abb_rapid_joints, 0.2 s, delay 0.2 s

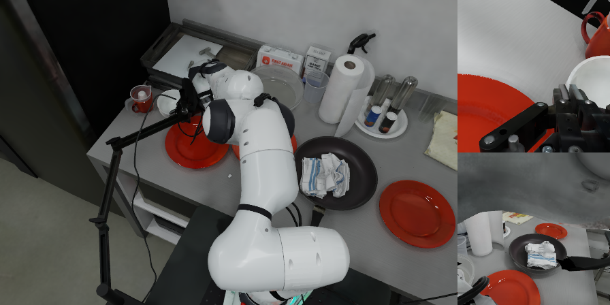R joints 27 78 13 -63 60 134 38, 526 570 67, -26 76 -59, 85 47 23, 8. Camera -210 11 1162, 50 21 -84, 40 -92 0
MoveAbsJ [27.5,78.4,13.3,-62.6,59.9,133.5,37.6], vmax, fine, tool0;
g_MoveTo 7.7;

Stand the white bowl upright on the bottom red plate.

MoveAbsJ [27.2,72.2,12.8,-68.9,60.6,134.3,37.8], vmax, fine, tool0;
g_MoveTo 0.0;
